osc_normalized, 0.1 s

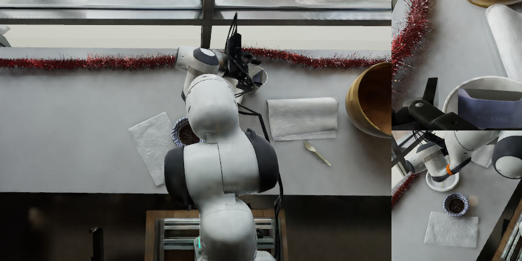R 644 -178 131, -3 -94 -34, -100 4 0, 88. Camera 265 83 940, 19 0 -98, -1 -100 0

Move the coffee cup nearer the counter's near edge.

[0.000, 0.032, 0.005, 0.000, 0.000, 0.000, -1.00]
